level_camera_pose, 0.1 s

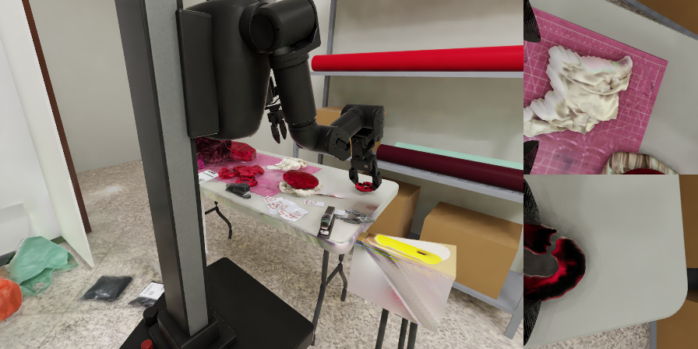R 436 450 1011, 29 91 28, 70 0 -71, 68. L 106 337 1311, 27 96 -11, -36 0 -93, 92. Camera 468, 0 36 93, 100 0 0
R609613503529591528570500429068 L527584578527596489464500407092

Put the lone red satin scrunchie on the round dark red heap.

R608603503524592532581499441057
